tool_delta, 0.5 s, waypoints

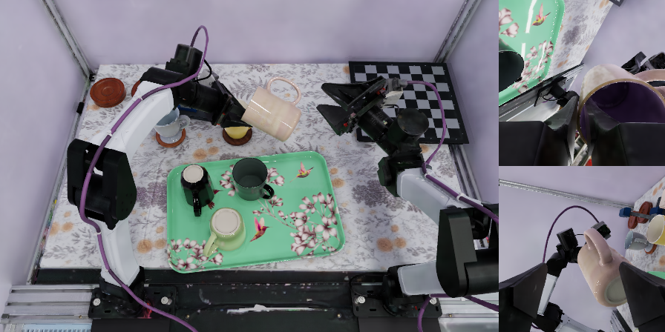R 152 649 557, -62 -13 78, 3 98 20, 87. L -21 723 556, 79 60 13, 51 -76 42, 7. Camera 948, -2 86 51, 100 3 0

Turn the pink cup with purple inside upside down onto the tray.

R493483511515505503501 L493532471484495497493
